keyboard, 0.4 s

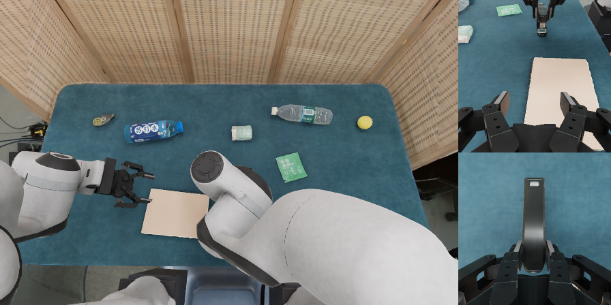R 14 783 157, 17 99 1, 2 1 -100, 27. L -249 764 183, 76 65 -1, -2 1 -100, 64. Camera 879, 0 93 37, 100 0 0

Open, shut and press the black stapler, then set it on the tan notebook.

R> a54 f1 s10 x27 L> a32 r7 w2 j2
